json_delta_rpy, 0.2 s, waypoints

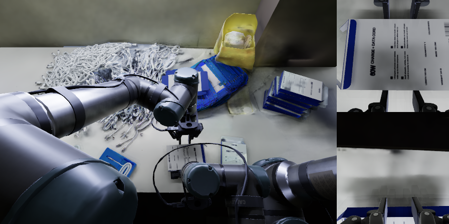R 202 -70 33, 21 2 -98, -8 100 0, 35. L 326 -61 34, -36 -2 -93, -8 100 0, 35. Camera 69 -1 768, 47 1 -88, 1 -100 -1

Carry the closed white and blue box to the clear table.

{"right": {"position": {"x": 5.3, "y": 57.2, "z": -1.9}, "rotation": {"roll": 0.1, "pitch": -0.5, "yaw": -2.6}}, "left": {"position": {"x": -0.2, "y": 49.4, "z": -2.8}, "rotation": {"roll": 0.0, "pitch": 0.6, "yaw": -2.0}}}
